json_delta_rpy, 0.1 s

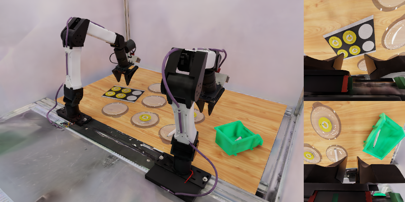R 242 -277 137, 39 -3 -92, -7 -100 1, 36. L 345 279 88, 27 -2 -96, -7 -100 1, 74. Camera -532 -560 621, 71 51 -49, 59 -81 0

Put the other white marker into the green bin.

{"right": {"position": {"x": -4.5, "y": 11.5, "z": -4.6}, "rotation": {"roll": 0.1, "pitch": 1.2, "yaw": -0.1}, "grip": 0.48}, "left": {"grip": 0.87}}
